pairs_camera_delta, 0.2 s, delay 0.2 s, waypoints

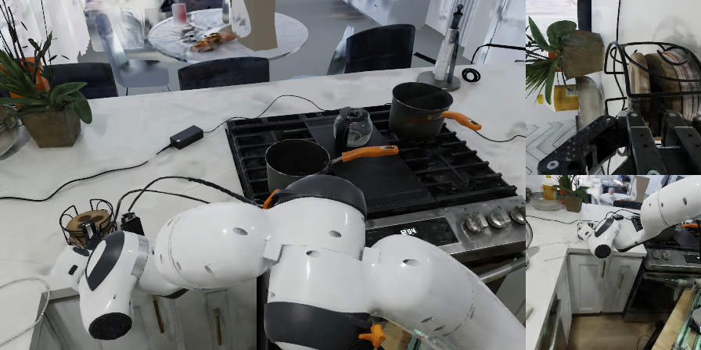R -403 132 968, -43 -36 83, 10 89 44, 10. Camera 767, 1 -79 -62

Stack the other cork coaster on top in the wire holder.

position x=-1 y=-2 z=-1 rotation rx=-0.5 ry=-0.4 rz=+0.1 grip=-8
